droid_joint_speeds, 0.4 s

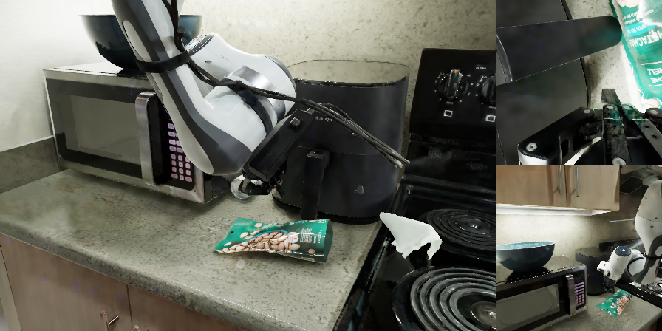R joints 14 32 -29 -119 -71 188 0, 657 -82 77, 52 -20 -83, -77 32 -55, 0. Camera -22 -333 402, 85 40 -35, 42 -91 0

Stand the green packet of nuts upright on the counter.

[0.38, 0.47, -0.43, 0.05, 0.40, 0.34, 0.06, 1.00]
